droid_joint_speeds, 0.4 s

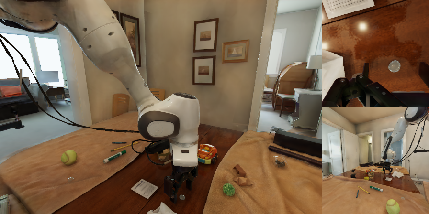R joints 9 31 -25 -124 25 151 55, 530 -165 16, 0 0 -100, 100 0 0, 76. Camera 192 -445 445, 64 72 -27, 75 -66 -1

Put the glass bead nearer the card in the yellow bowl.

[0.01, 0.00, 0.00, 0.00, 0.01, 0.00, -0.01, 0.18]
